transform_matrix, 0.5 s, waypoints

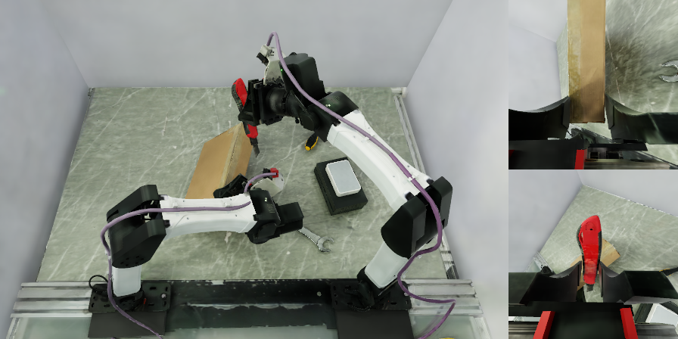R 365 4 309, 55 68 -49, 59 -73 -34, 34. L 221 59 144, 83 30 -48, -15 -70 -70, 62. Camera -189 2 958, 52 -1 -85, -1 -100 1
right matrix: 0.583 0.594 0.555 0.365 0.102 -0.731 0.675 0.004 0.806 -0.336 -0.487 0.309; gripper: 0.034
left matrix: 0.542 -0.148 0.827 0.221 -0.648 -0.700 0.300 0.059 0.535 -0.698 -0.476 0.144; gripper: 0.062

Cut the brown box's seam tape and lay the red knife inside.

right matrix: 0.332 0.843 0.424 0.371 0.152 -0.491 0.858 0.090 0.931 -0.220 -0.291 0.323; gripper: 0.000
left matrix: 0.558 -0.165 0.813 0.217 -0.664 -0.677 0.318 0.063 0.498 -0.717 -0.487 0.140; gripper: 0.045
